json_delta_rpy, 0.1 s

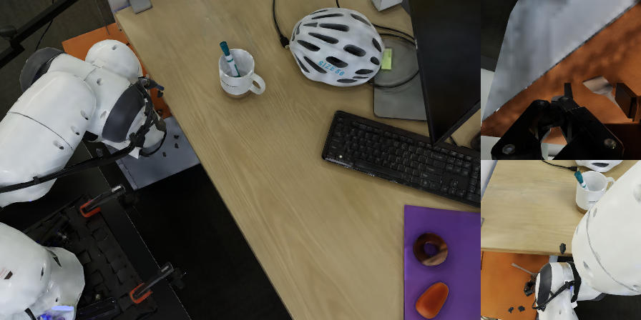R 420 423 -209, 56 29 -77, -47 88 -1, 52. Camera 235 -329 1167, 21 30 -93, 82 -57 0

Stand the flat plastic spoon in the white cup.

{"arm": {"grip": 0.59}}
